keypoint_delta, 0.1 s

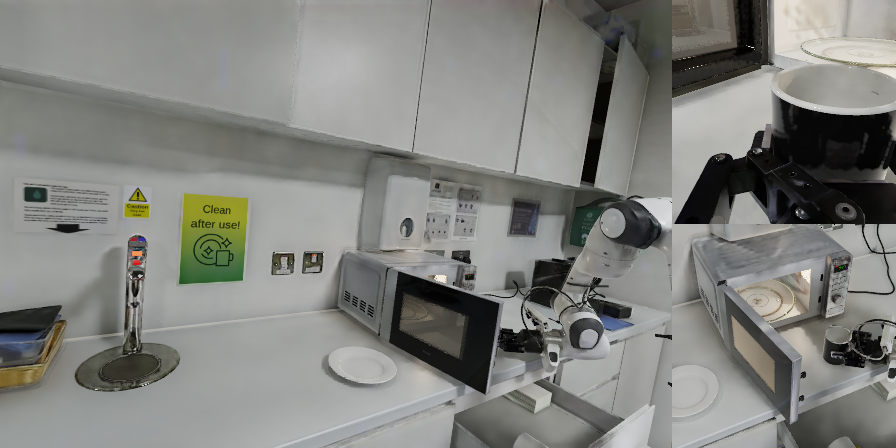R 546 425 1052, -96 13 24, 24 1 97, 80. Camera 474, 1 9 100, 99 -11 0

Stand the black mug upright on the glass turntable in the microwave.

R497508505511503540491501461
